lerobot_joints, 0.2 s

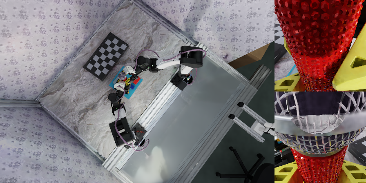R joints 36 94 39 39 -34 -4, 300 23 162, 33 91 -23, 93 -36 -8, 39. L joints -30 101 29 56 42 4, 295 18 112, 31 -93 -22, -93 -34 12, 39. Camera 113 105 1087, 7 -8 -99, -78 -63 0
{"right_j1.pos": 35.5, "right_j2.pos": 94.2, "right_j3.pos": 39.4, "right_j4.pos": 38.7, "right_j5.pos": -33.6, "right_j6.pos": -3.9, "right_grip.pos": 42, "left_j1.pos": -29.8, "left_j2.pos": 101.2, "left_j3.pos": 29.4, "left_j4.pos": 56.0, "left_j5.pos": 42.0, "left_j6.pos": 3.7, "left_grip.pos": 42}

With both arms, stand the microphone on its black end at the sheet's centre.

{"right_j1.pos": 35.8, "right_j2.pos": 98.2, "right_j3.pos": 38.0, "right_j4.pos": 44.9, "right_j5.pos": -32.4, "right_j6.pos": -7.6, "right_grip.pos": 0, "left_j1.pos": -30.5, "left_j2.pos": 106.1, "left_j3.pos": 26.9, "left_j4.pos": 65.7, "left_j5.pos": 37.8, "left_j6.pos": 4.5, "left_grip.pos": 36}
